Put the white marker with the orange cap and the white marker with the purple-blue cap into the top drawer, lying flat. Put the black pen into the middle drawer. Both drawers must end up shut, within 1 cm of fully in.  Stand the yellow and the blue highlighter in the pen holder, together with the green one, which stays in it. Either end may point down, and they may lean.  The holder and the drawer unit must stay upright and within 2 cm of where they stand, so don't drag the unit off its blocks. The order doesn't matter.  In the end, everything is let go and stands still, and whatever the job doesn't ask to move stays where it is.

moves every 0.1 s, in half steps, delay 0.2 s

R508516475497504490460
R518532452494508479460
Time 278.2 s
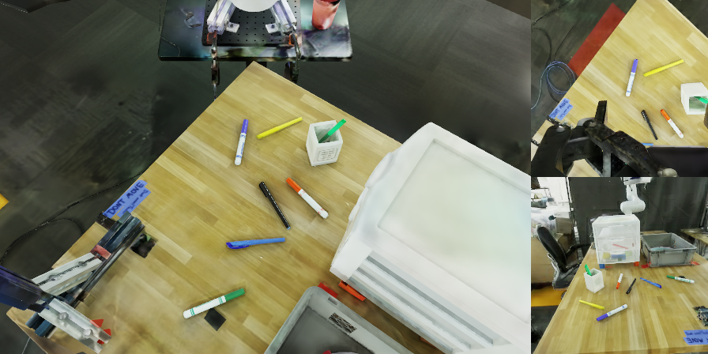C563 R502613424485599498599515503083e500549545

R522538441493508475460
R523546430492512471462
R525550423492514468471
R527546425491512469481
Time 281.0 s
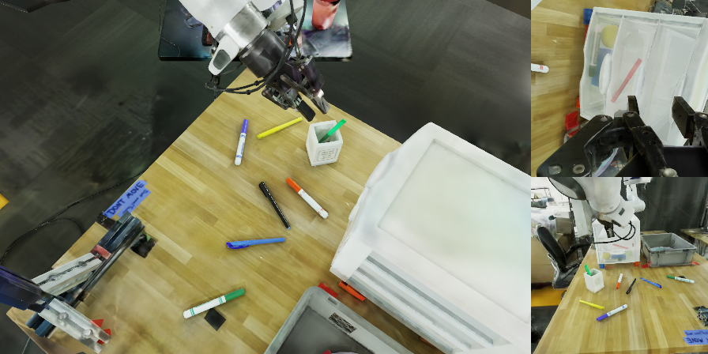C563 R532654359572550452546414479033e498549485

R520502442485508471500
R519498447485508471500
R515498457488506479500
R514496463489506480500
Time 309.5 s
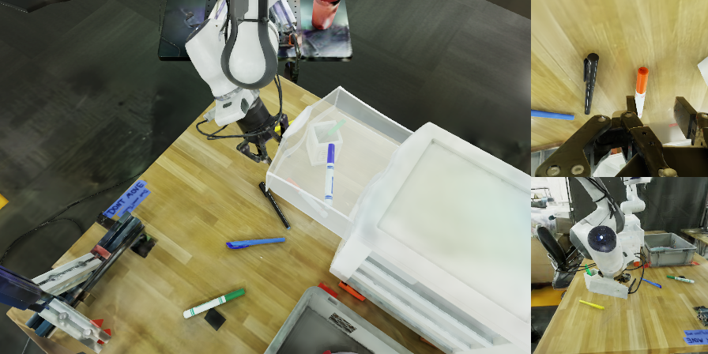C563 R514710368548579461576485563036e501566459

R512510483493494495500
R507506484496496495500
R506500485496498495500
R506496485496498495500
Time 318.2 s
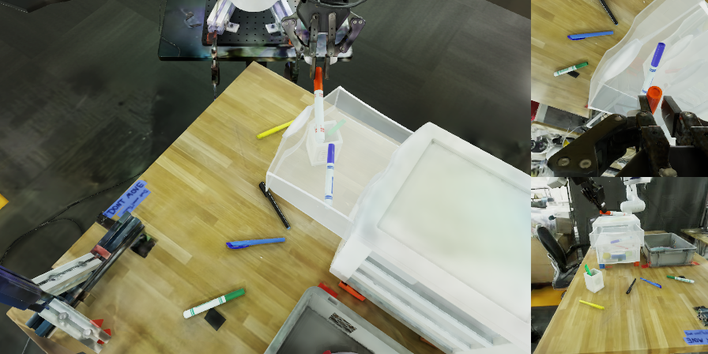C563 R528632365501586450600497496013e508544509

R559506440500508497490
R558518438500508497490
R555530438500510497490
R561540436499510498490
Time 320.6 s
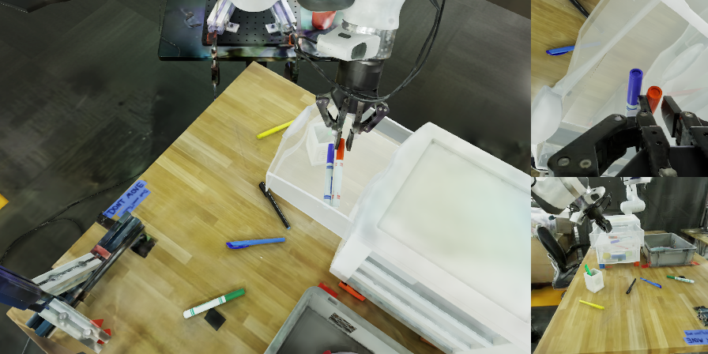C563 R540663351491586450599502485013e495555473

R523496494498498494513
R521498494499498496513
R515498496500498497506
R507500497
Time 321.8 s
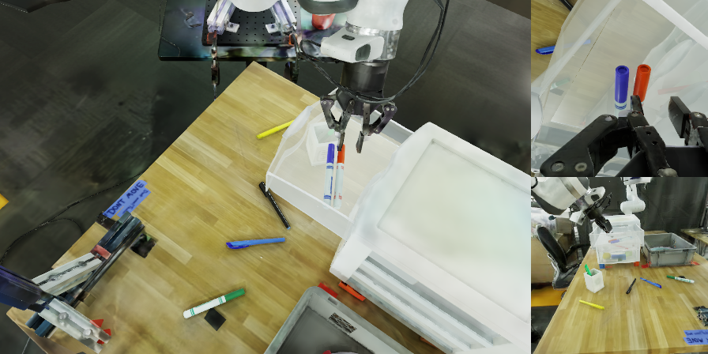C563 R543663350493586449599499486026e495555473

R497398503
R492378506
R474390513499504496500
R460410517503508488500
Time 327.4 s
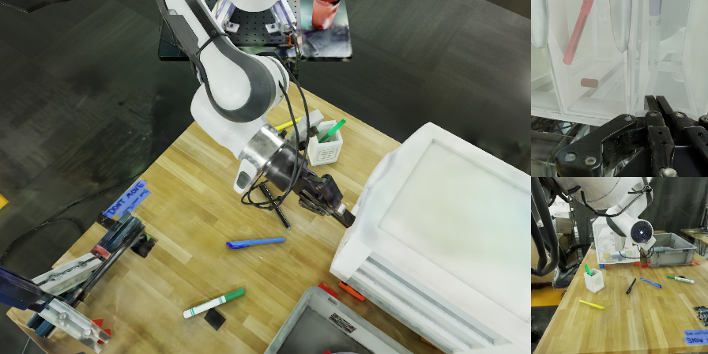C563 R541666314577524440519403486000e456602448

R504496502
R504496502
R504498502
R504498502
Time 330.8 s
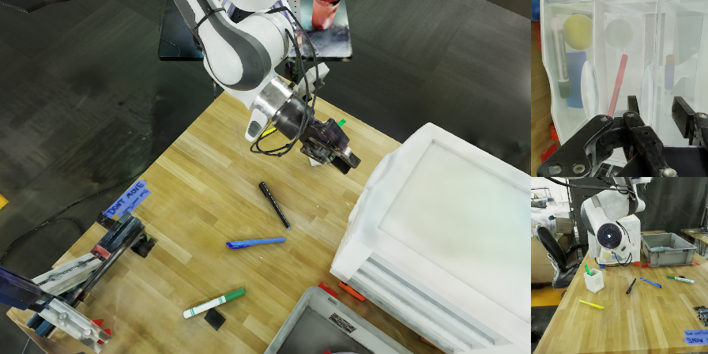C563 R549673342578527443520404482032e454588456

R534504440489506496500
R518498452492506499500
R504500463493506501500
R490504475496506501500
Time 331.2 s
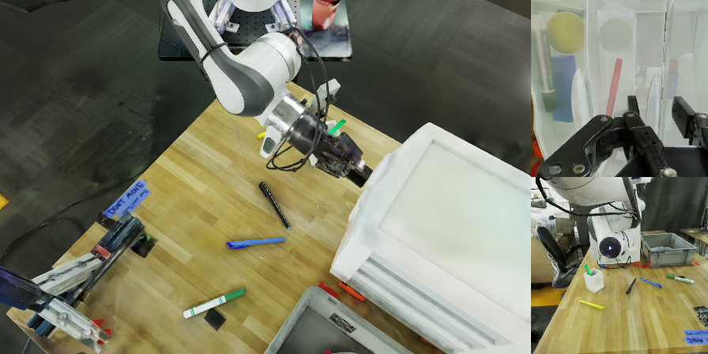C563 R556674337579522443516402485032e454595452

R479508481496506501500
R479510483496506501500
R480508485496506501500
R486508488
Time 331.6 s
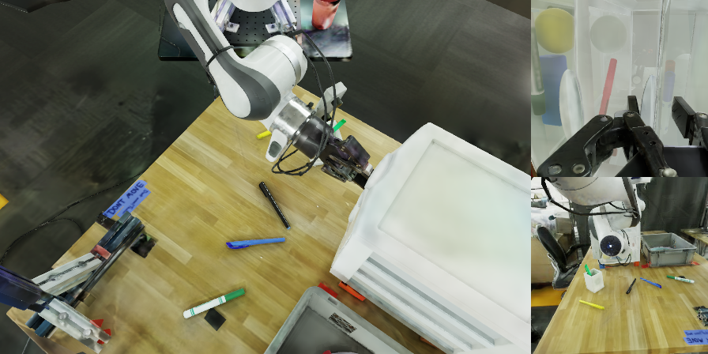C563 R556674335578522442517402486032e456596450

R492504493
R497502497499500498467
R502498499499500498467
R503498500499500498470
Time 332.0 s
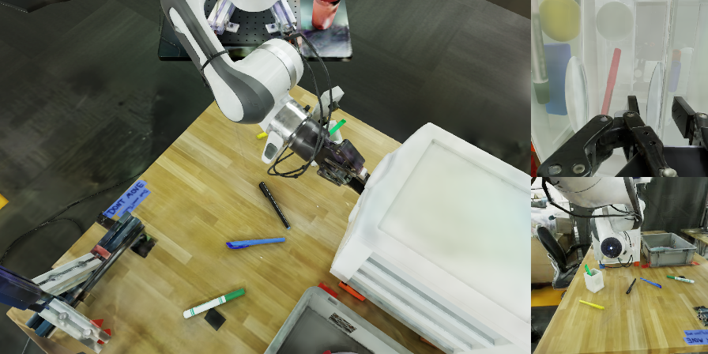C563 R554675334577521440517402487030e456596450

R501498502500500500480
R501498502500500500487
R501498502500500500487
R488502517500500500487
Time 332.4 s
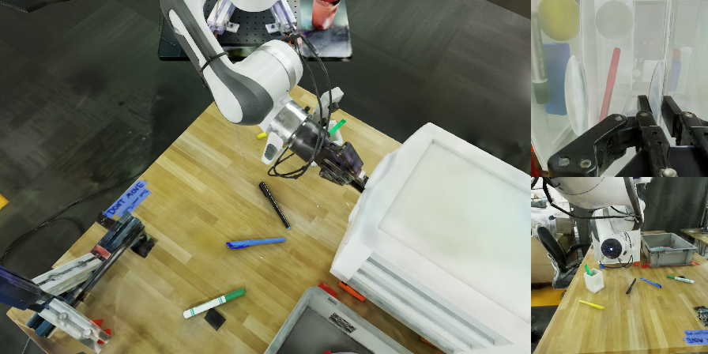C563 R554675334577521440516402487013e455597450

R474506531
R450506550
R430506566
R436506561
R429506568
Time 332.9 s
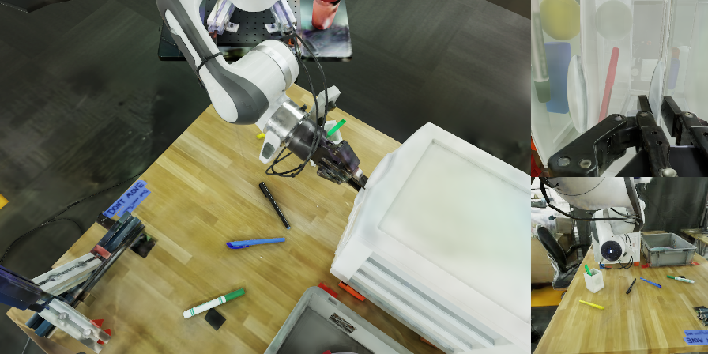C563 R551675336577518439514402488013e453596453

R424506571505498506490
R436506564505496506490
R428506570505496506490
R425506573505496506490
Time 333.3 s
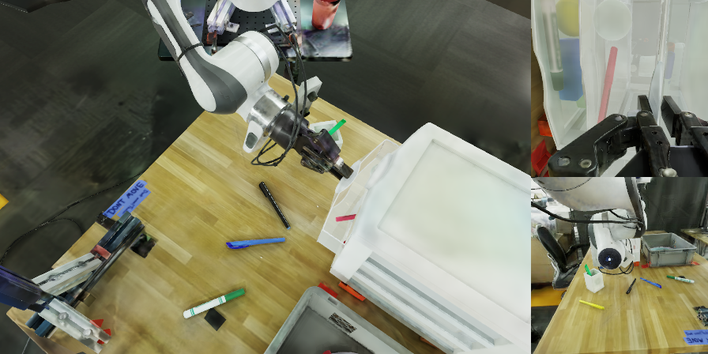C563 R542675343577517438513402489013e447593459

R435506565505496506490
R436506564506496508490
R442506559506496508490
R450506556506496508490
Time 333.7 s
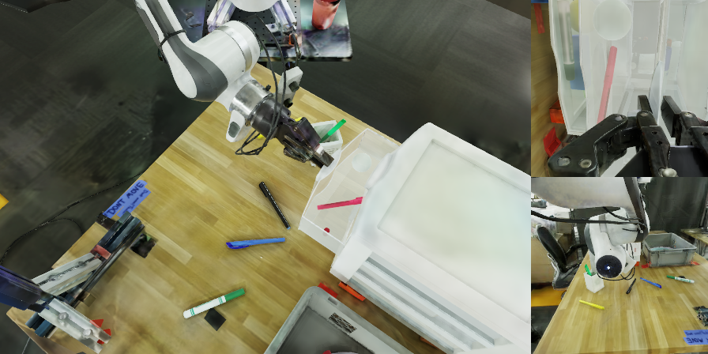C563 R534675349577517438513401490013e442590466

R456506551506496508490
R461506544506496508490
R466506540506496508490
R470506537506496508490
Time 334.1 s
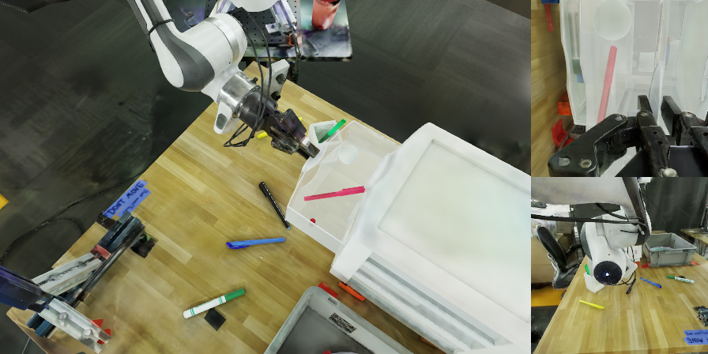C563 R528675353577517438513401490013e440587470

R472506535506496508490
R472506533506496508490
R472508533506496508490
R474508531506496508490
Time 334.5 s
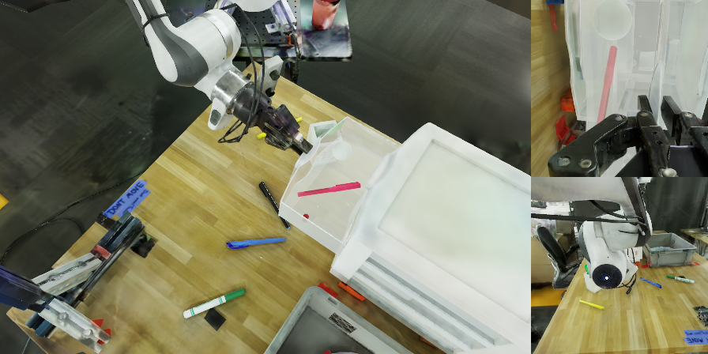C563 R525675356577517438513401490013e439586473

R479508528506496508490
R483508524506496508490
R486508521506496508490
R486508521508496507490
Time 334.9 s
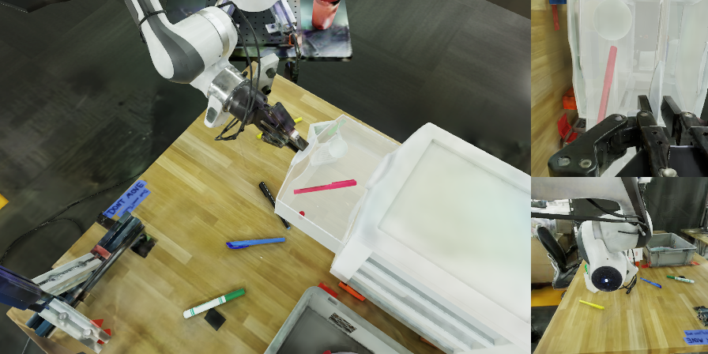C563 R524675357577517438513401490013e439585474

R488508520505496506490
R493508516505496506490
R498506514504498505522
R503506510503498503522
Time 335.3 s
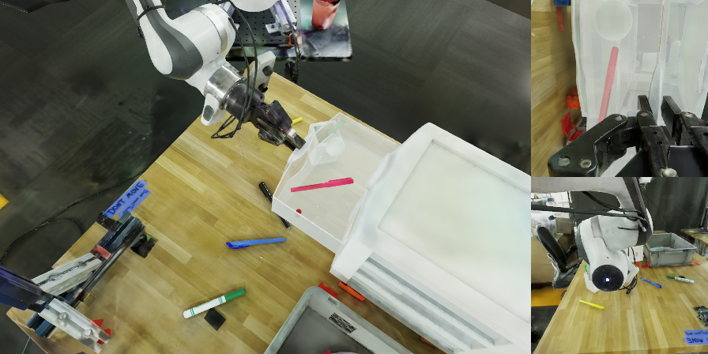C563 R522675358577519439515402488013e440582475

R506506508501498502522
R509500498500500497514
R508494491499500496505
R507492487
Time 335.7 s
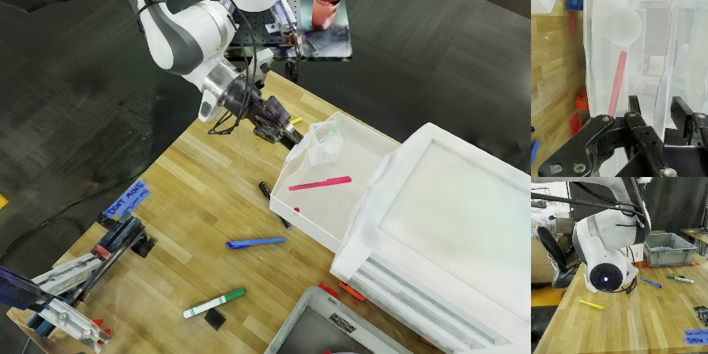C563 R521677361577523440518403486035e441580476

R507492487
R506492488
R504492486
R501494489
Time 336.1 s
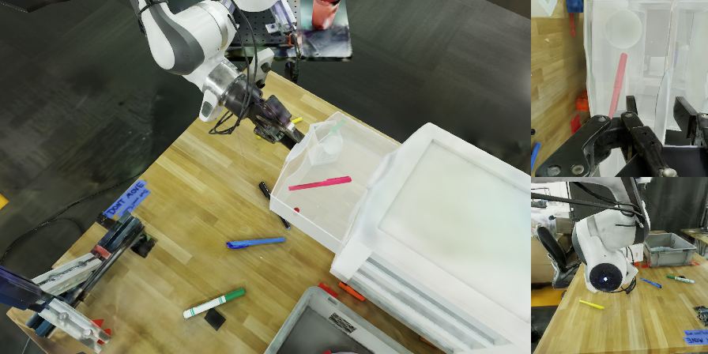C563 R522676361577522441518403486035e441580476

R501496492
R499498496
hold
hold
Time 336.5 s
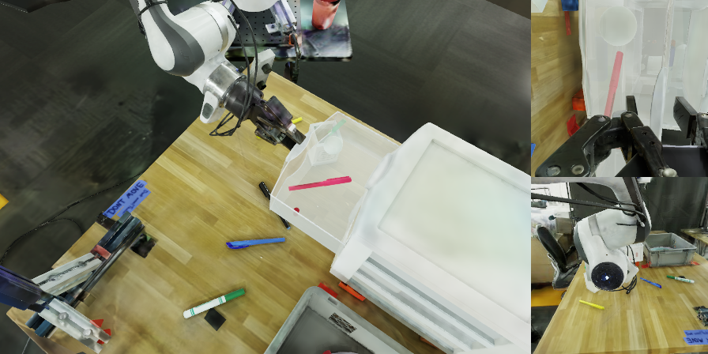C563 R522676359577521440516402487035e441581475

hold
hold
hold
hold
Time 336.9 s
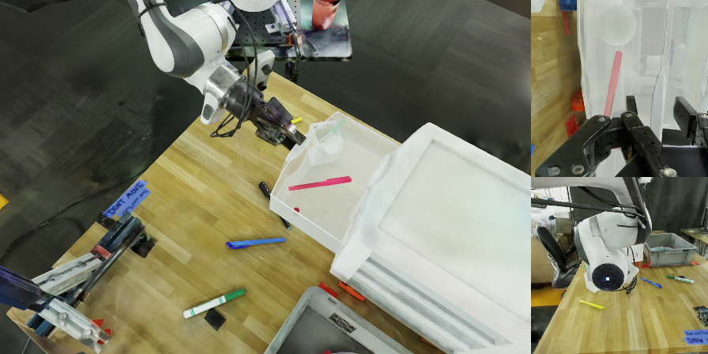C563 R522676359578521440516402487035e440581476

R483496514499498506500
R466492528498496510500
R460498530495490522500
R461504531494484533500
R470514527493480542500
R478524523493478549500
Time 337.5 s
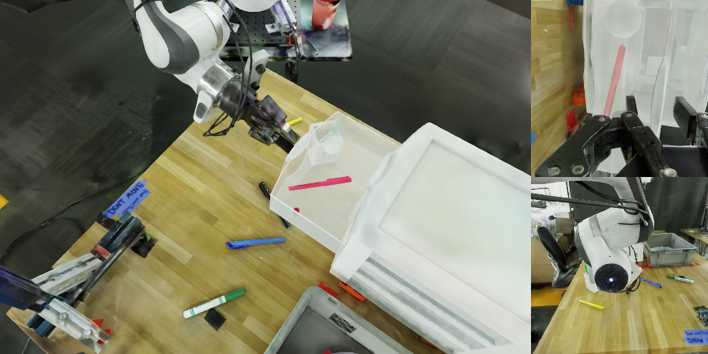C563 R517676360578523442523403492035e441580477

R477538519496478552500
R474550513495476555500
R473556504494478556500
R469558494493478555500
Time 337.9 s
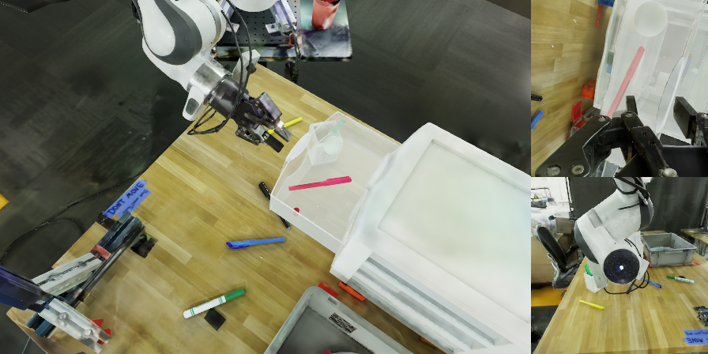C563 R514679362578537449544410502035e445575477

R469558487493478555500
R468560482490478554500
R468560479489478553500
R471560480487478554500
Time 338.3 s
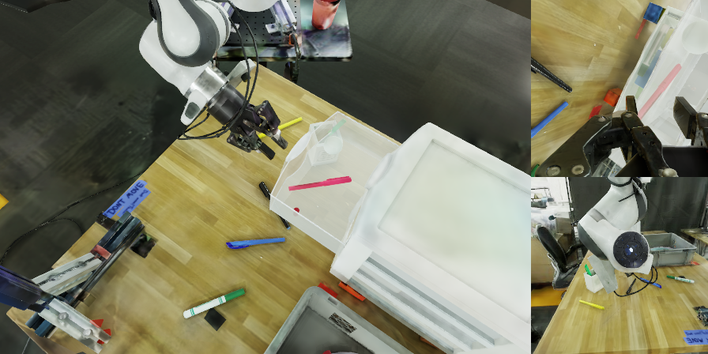C563 R511688361572554456564424511035e451573472

R472558479487478554500
R474558477487478554500
R477556478486476553500
R478554476486476553500
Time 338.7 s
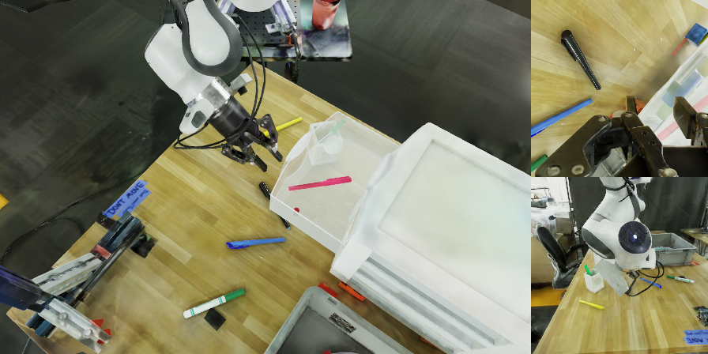C563 R508697358562568460578442523035e457573466

R481538482490484539500
R483534483490484536500
R485532484491484533500
R483534485491484533500
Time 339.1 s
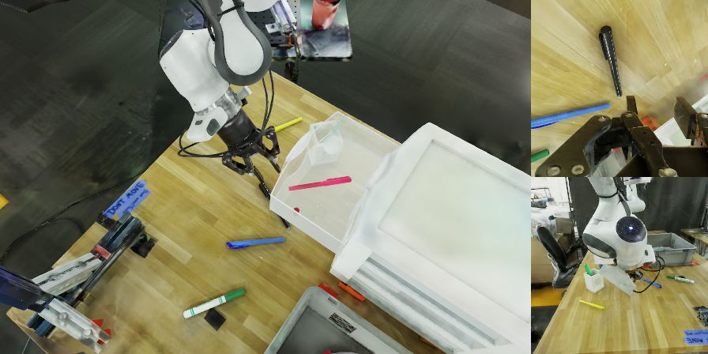C563 R507703356551577462585460533035e463574460

R486524488493490526500
R490522490493492523500
R491520489493492521500
R491522489493490521500
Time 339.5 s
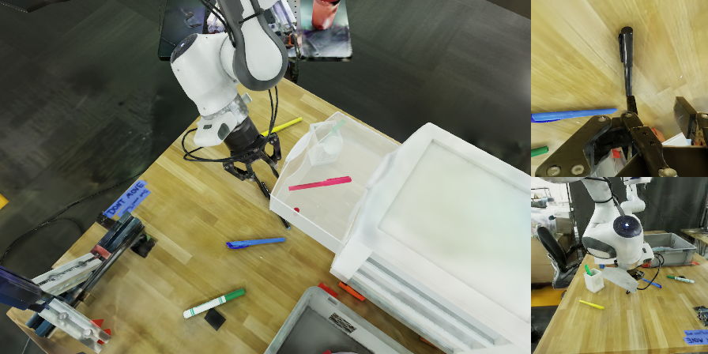C563 R506707354544582462587472539035e467575457

R491524489493490521500
R493526488493490521500
R493524488495492519500
R492520491496494514500
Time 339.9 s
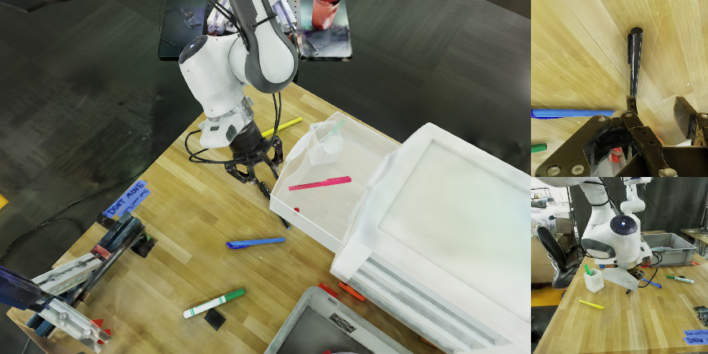C563 R506709353539584462588479544035e470576455

R491514492496496511500
R489512493496498508500
R488510494498498507500
R488510494498498507500
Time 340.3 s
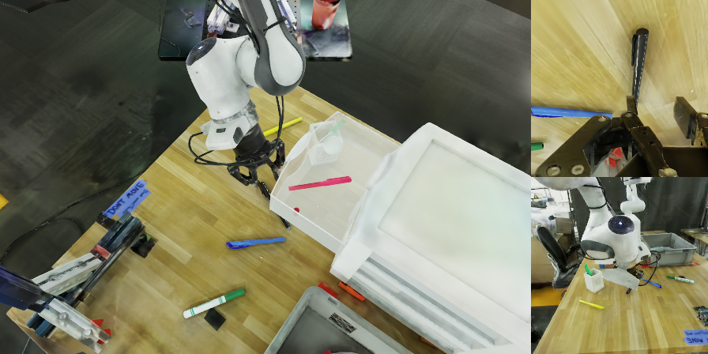C563 R507710353536585462587483546035e473576454

R493508495
R497506497
hold
hold
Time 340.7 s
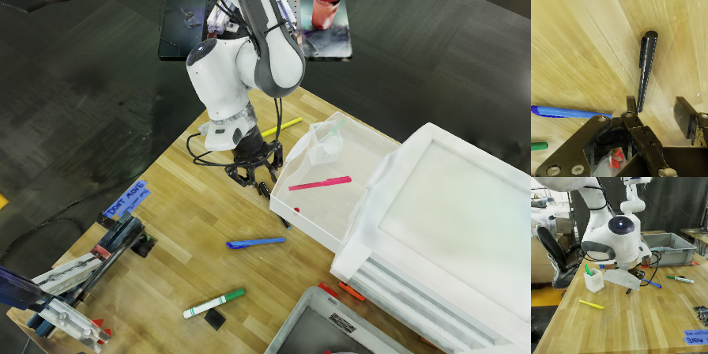C563 R505711352534586462587486546035e473576454

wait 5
R511524491
R519548482500498497500
R524562476
R525570470500496500500
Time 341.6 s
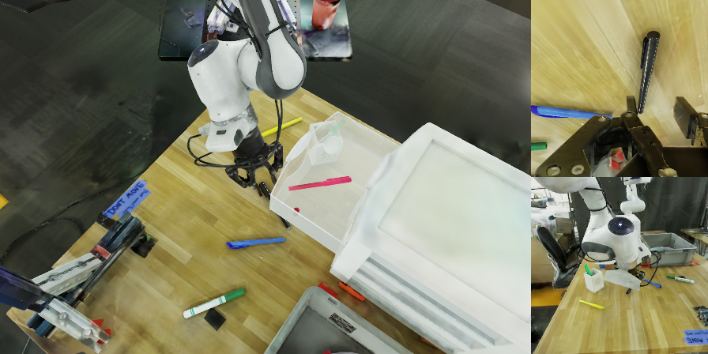C563 R506713352534586462587486547035e473579452

R520562471
R516548472
R511528478
R505512483
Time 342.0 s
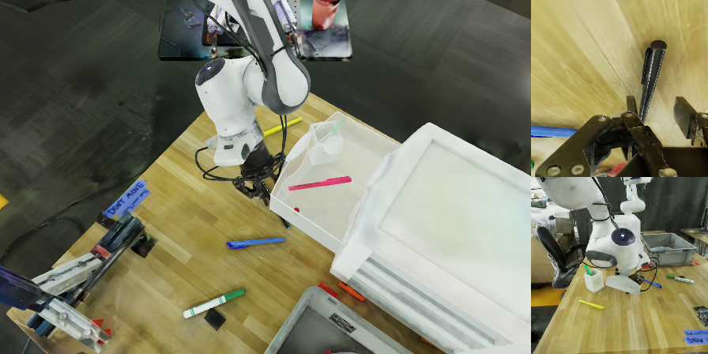C563 R510723349535586463586486548035e474586447

R500502490
R498498494
R499498496
hold
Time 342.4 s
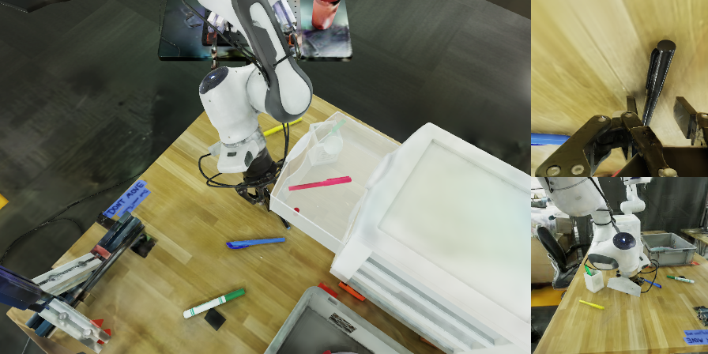C563 R510724347535586463586486548035e474588446

hold
hold
R500502500500500500465
R500502500500500500465
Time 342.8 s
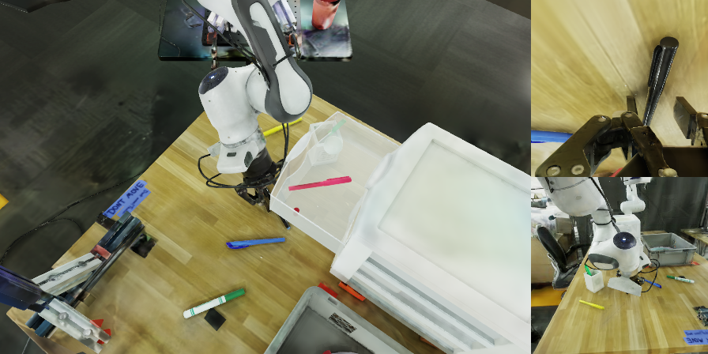C563 R510724347535586463586486549034e474588445

R500502500500500500467
R500500500500502500477
R500500500499502498486
R500500500500502497490
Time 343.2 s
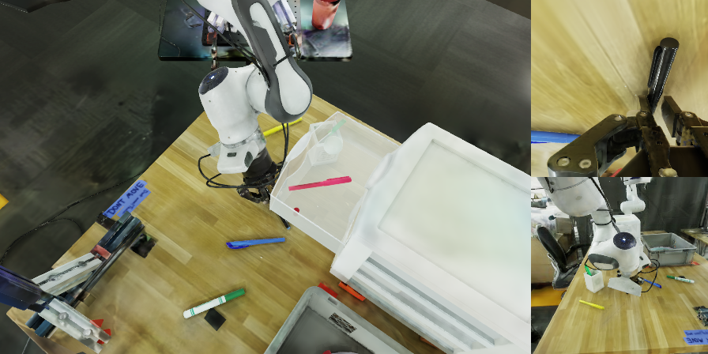C563 R510724347535586463586486549010e474588445

R495468509500500497490
R487438518500500497490
R480414526
R478396536
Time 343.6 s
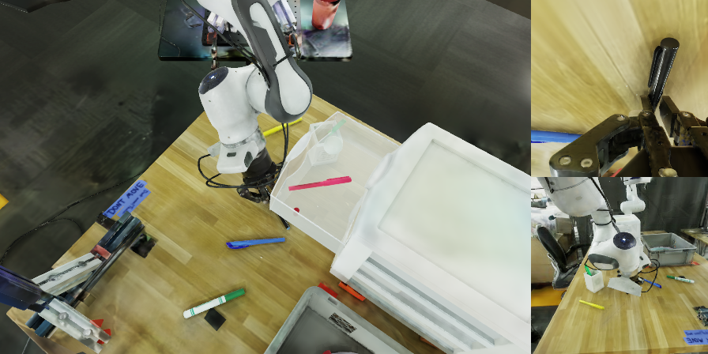C563 R509723346534586462586487548010e474587447

R485416543
R495442542506498498490
R503466542507500497490
R509482537507500497490
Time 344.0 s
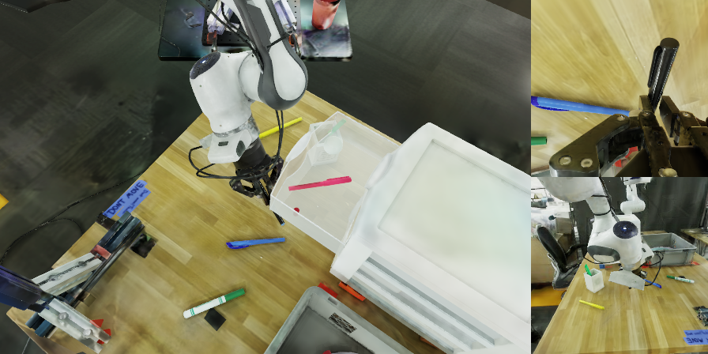C563 R506712347533585460587489549010e473581450

R508488532507500497490
R507488528506500495490
R505484522505500496490
R501486514
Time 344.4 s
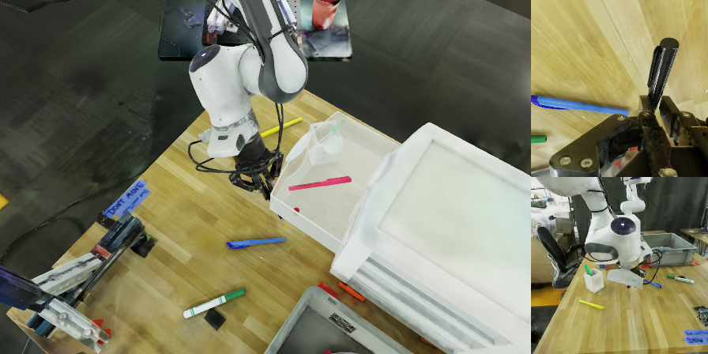C563 R507712349534586462587487548010e474578452

R501488507
R500494503
hold
R502504499
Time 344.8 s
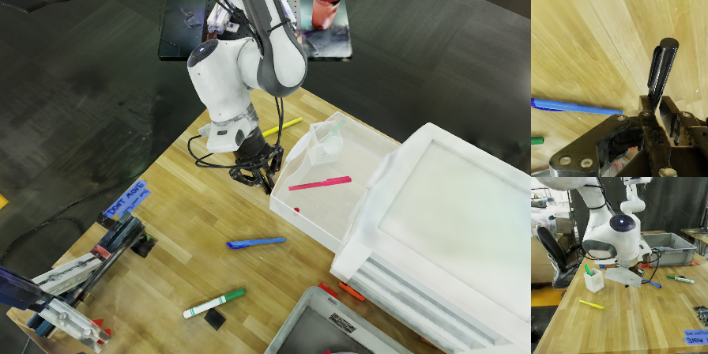C563 R506710351535586463587486548010e474576454

R502504496
R502504496
R501504494
R501504494
R501504494
R501504494
R501504494
R481474515500484503490
R465444536498470507490
R445412562496458508490
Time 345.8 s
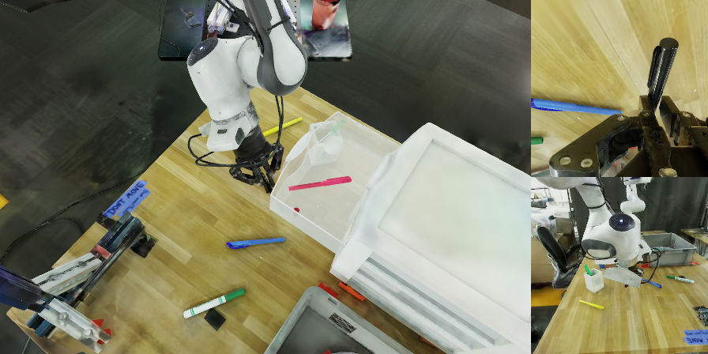C563 R506709352536586464585486550010e473573456

R428388586496454511490
R435372604497452515490
R447366612498450517490
R477362606498446520490
